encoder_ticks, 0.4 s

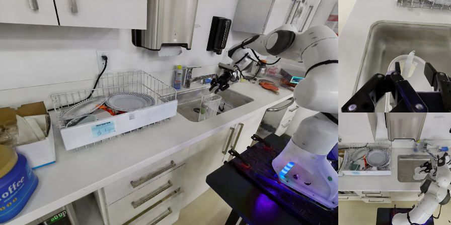R joints -42 58 10 -66 34 88 42, 606 -219 256, 0 82 -58, 100 2 2, 45. Camera -38 701 669, 66 -56 -50, -60 -79 9
1568,2710,2162,1298,2430,3051,2529,45

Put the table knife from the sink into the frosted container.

1624,2453,2100,1071,2337,3176,2561,80
